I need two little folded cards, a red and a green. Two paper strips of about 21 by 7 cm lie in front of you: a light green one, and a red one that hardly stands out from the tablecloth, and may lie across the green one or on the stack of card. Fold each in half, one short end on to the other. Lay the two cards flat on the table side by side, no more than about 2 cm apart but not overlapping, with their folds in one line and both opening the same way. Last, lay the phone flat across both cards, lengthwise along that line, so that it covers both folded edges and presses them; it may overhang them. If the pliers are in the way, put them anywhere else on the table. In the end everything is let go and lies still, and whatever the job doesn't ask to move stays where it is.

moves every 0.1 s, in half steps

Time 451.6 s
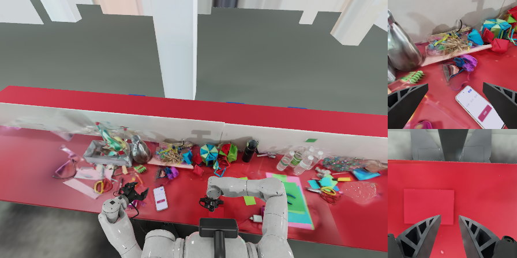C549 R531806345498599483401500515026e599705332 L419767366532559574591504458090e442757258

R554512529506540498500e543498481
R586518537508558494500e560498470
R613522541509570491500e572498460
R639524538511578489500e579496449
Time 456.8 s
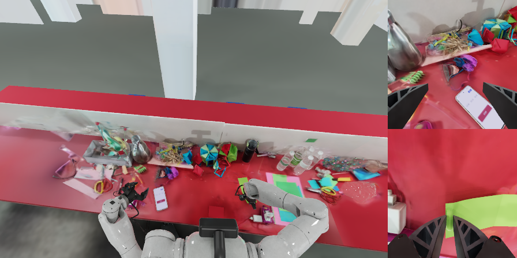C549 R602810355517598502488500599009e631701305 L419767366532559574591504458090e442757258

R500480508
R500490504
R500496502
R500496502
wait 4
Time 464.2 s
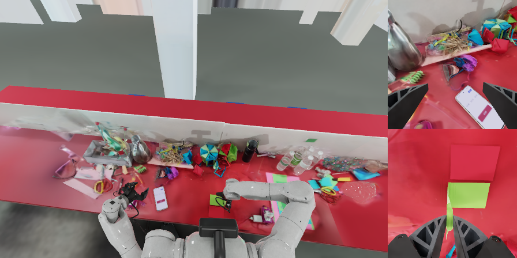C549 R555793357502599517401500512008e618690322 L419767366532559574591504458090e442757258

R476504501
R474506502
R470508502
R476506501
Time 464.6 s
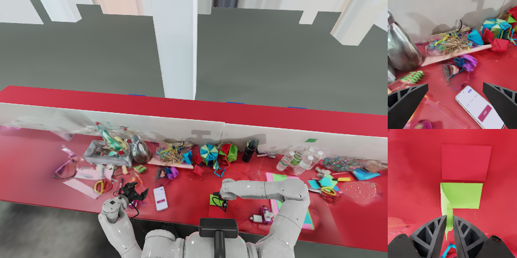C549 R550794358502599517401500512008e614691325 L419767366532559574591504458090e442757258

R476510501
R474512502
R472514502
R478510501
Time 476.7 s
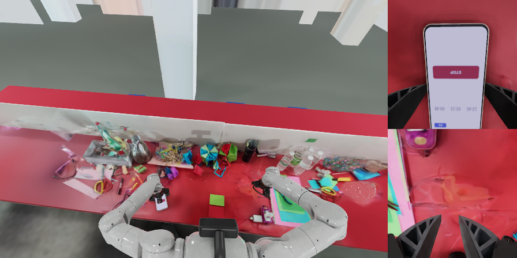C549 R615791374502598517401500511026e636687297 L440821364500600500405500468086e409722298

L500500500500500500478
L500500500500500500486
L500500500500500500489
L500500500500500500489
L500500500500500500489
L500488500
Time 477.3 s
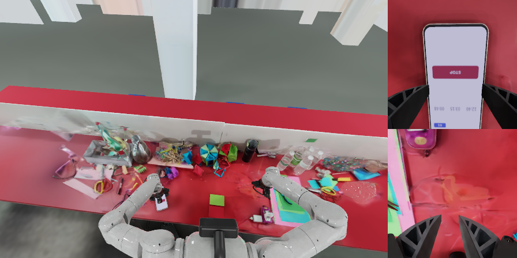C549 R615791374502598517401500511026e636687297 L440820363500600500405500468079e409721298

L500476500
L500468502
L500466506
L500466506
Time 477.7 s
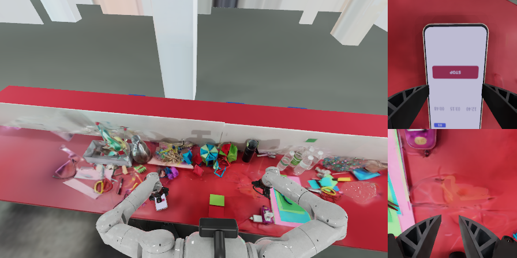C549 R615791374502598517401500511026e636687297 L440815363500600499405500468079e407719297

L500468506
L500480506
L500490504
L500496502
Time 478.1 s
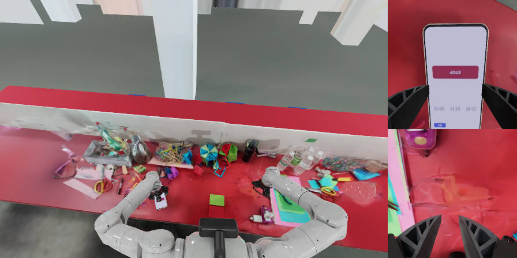C549 R615791374502598517401500511026e636687297 L440812363500600500405500468079e407718297

L500496502
L500498504
L502498504
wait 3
L518502503e504504506
L567504508500504492490e515512523
L635506510499508484490e533520546
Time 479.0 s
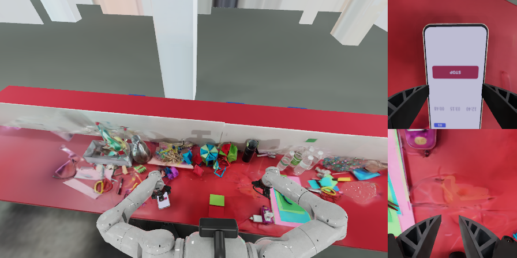C549 R615791374502598517401500511026e636687297 L448812365503600500405503469079e409719301

L691502513499512480490e550522571
L729490504499518480490e570516592
L738474494499524484490e586504605
L727464478500528492490e599486610
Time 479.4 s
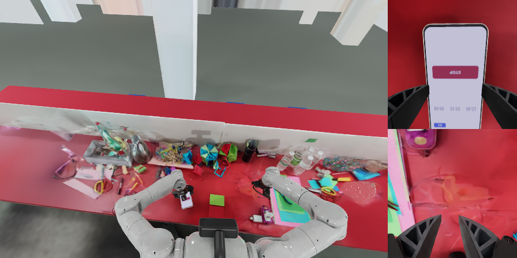C549 R615791374502598517401500511026e636687297 L491811364515599497403514479079e423721318

L696460464500528502490e607468606
L654464457505528510490e608452596
L610470459507526516490e601442578
L568478468509522519490e590442559
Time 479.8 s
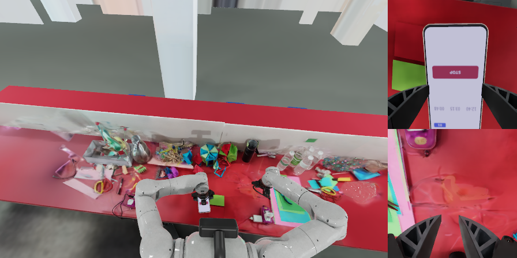C549 R615791374502598517401500511026e636687297 L519805355507600497400507495079e442713334

L539486480509516517490e571450540
L517492489507510512490e543466523
L504496498504504506490e519484509
hold
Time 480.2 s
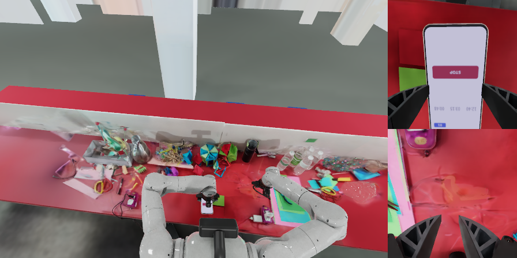C549 R615791374502598517401500511026e636687297 L523803353501600500400501501079e451707339

L498502498
L498502498
L498502498
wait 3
L516508501500504500490e516508503
L554526503500508502490e556528505
L602546496500512500490e600552500
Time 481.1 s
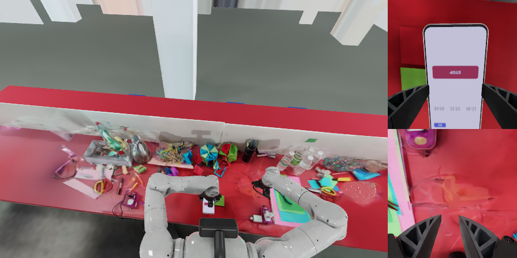C549 R615791374502598517401500511026e636687297 L529806355499600501400499504079e458710339

L633550478498516498490e624564491
L630544464496514498490e619560479
L594528466496508498490e585542479
L545514479e537520488
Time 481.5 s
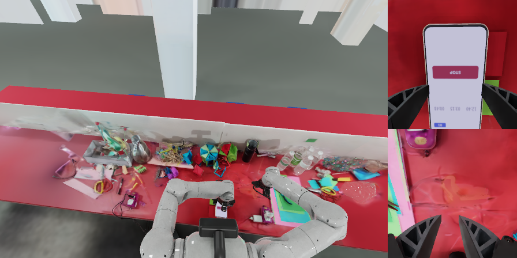C549 R615791374502598517401500511026e636687297 L550813350500600500401500512079e476719337

L510504495
hold
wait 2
L500506500
L500510500
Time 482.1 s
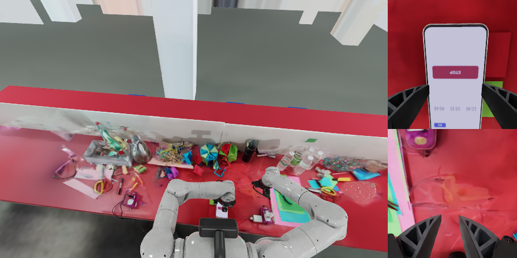C549 R615791374502598517401500511026e636687297 L550814350500600500401500512079e477720337

L500512498
L500512498
L500512498
L500512498e506492502
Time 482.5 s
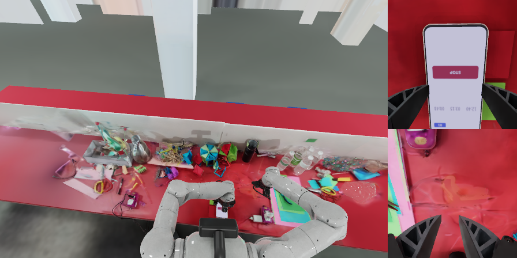C549 R615791374502598517401500511026e636687297 L550816350500600500401500512079e478721336

L500512496e508492504
L500508502
L500508502
L500510500
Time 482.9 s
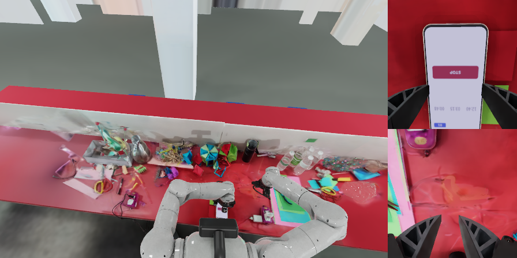C549 R615791374502598517401500511026e636687297 L550818350500600500401500512079e479720336

L500512498
L500512498
L500512498
L500508498
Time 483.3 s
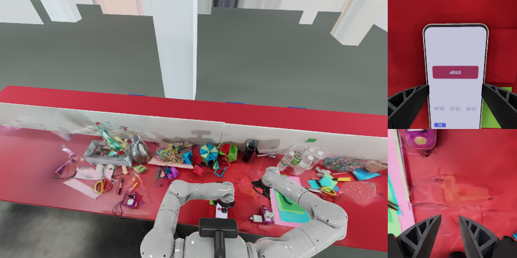C549 R615791374502598517401500511026e636687297 L550820350500600500401500512079e479721336

L500504498
hold
hold
L500500498500500500514
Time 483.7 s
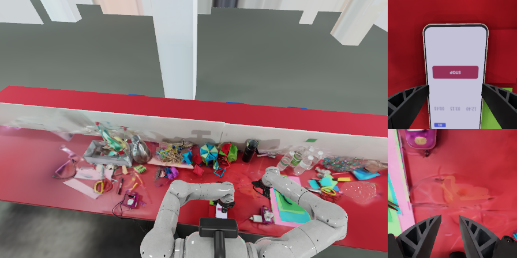C549 R615791374502598517401500511026e636687297 L550820350500600500401500512080e479721336

L500500498500500500511
L500500500500500500509
hold
hold
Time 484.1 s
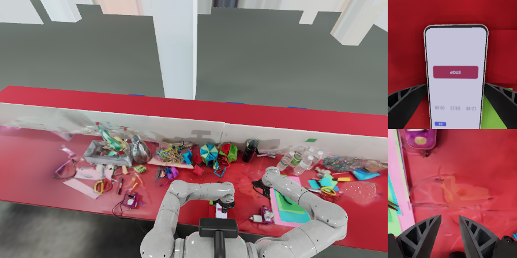C549 R615791374502598517401500511026e636687297 L550820350500600500401500512089e479721336

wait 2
L500488500
L500476500
L500468502
L500466504
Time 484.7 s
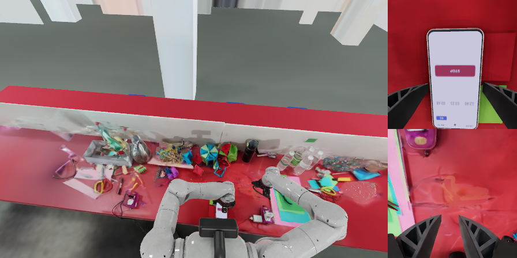C549 R615791374502598517401500511026e636687297 L550816349500600500401500512089e478719337

L500466504
L502468504
L502482504
L500492502e500486506
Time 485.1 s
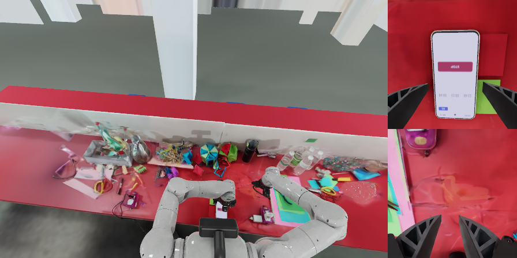C549 R615791374502598517401500511026e636687297 L551811349500600500401500512089e477717338

Le500488504
L498498504
hold
hold
L481492519e484488507
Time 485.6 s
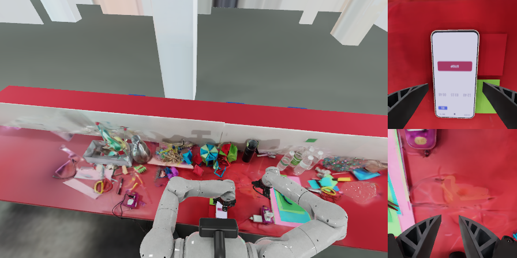C549 R615791374502598517401500511026e636687297 L550811350500600500401500512089e476715339

L430468564502502502500e449456519
L371436614e405420526
L342408634e383400519
L355400615504494500500e390402505
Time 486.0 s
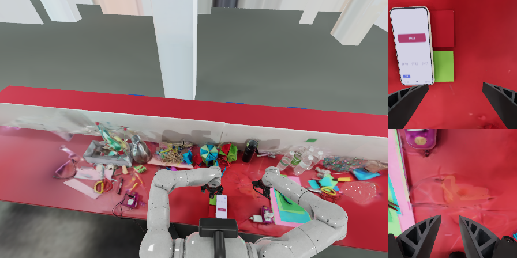C549 R615791374502598517401500511026e636687297 L527798368500600499401500514089e461702342

L402424572e426432496
L456462533e468468496
L490490507
hold
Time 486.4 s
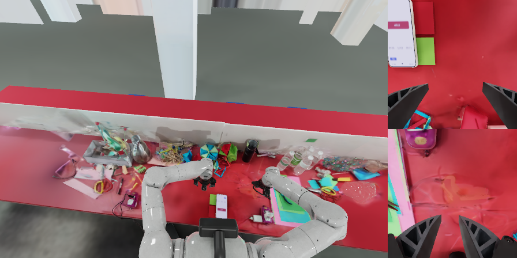C549 R615791374502598517401500511026e636687297 L518791375500600501401500512089e453695342

hold
hold
hold
hold
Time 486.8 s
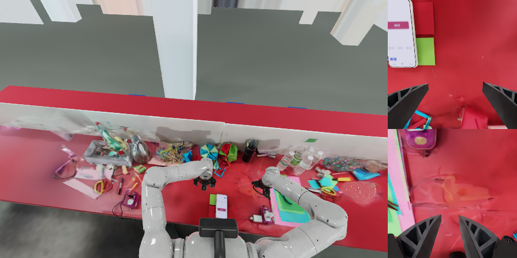C549 R615791374502598517401500511026e636687297 L518791375500600501401500512089e453695342

hold
hold
hold
hold
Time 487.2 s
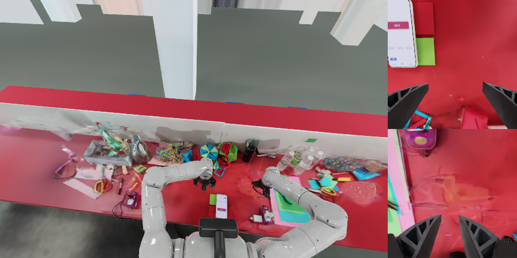C549 R615791374502598517401500511026e636687297 L518791375500600501401500512089e453695342

hold
hold
hold
hold
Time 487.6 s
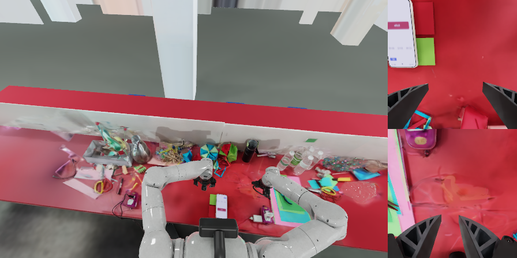C549 R615791374502598517401500511026e636687297 L518791375500600501401500512089e453695342

done
